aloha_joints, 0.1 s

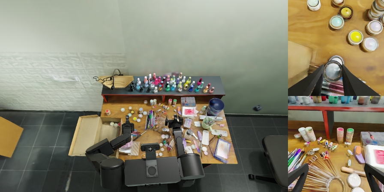R joints 4 5 -1 -104 -5 0 32, 447 -225 124, 93 1 -37, 1 -100 -1, 99. L joints 30 -30 -68 102 44 63 -48, 429 155 54, 58 2 -82, 0 -100 -2, 32. Camera -109 28 1403, 52 -2 -85, -6 -100 -2
[0.517, -0.525, -1.188, 1.773, 0.764, 1.095, -0.843, 0.32, 0.065, 0.080, -0.013, -1.821, -0.088, -0.001, 0.559, 0.99]

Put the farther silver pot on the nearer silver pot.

[0.526, -0.508, -1.176, 1.752, 0.772, 1.078, -0.826, 0.18, 0.065, 0.080, -0.013, -1.821, -0.088, -0.001, 0.559, 0.99]
